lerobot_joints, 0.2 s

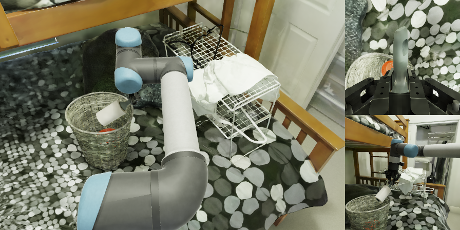R joints -156 -59 59 -98 -86 72, 617 442 380, 9 11 -99, -73 -67 -14, 20. Camera -29 44 1106, 63 23 -74, 34 -94 0
{"j1.pos": -155.8, "j2.pos": -58.6, "j3.pos": 59.0, "j4.pos": -97.6, "j5.pos": -86.3, "j6.pos": 72.0, "grip.pos": 23}

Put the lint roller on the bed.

{"j1.pos": -161.9, "j2.pos": -65.5, "j3.pos": 62.0, "j4.pos": -91.6, "j5.pos": -78.3, "j6.pos": 71.5, "grip.pos": 0}
